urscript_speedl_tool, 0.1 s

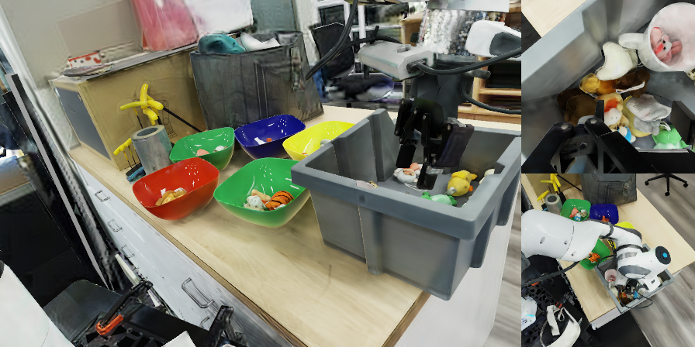R 174 274 428, -28 96 -4, -6 2 100, 65. Camera 425, -10 46 88, 98 21 0

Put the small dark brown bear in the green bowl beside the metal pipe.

speedl(in_tool([0.000, 0.000, 0.000, 0.00, 0.00, 0.00]), a=5)
rq_move(68)
